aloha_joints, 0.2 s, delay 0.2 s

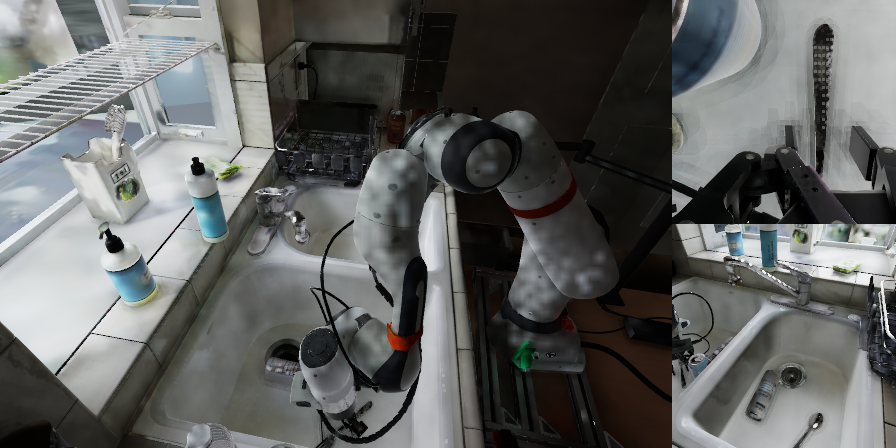R joints 6 38 24 -130 -34 153 3, 371 275 -231, -14 -7 -99, -81 58 7, 44. Camera 308 615 666, 19 -74 -64, -97 -25 0
[0.106, 0.668, 0.423, -2.269, -0.593, 2.676, 0.059, 0.50]

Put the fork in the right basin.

[0.128, 0.666, 0.400, -2.275, -0.611, 2.701, 0.088, 0.04]
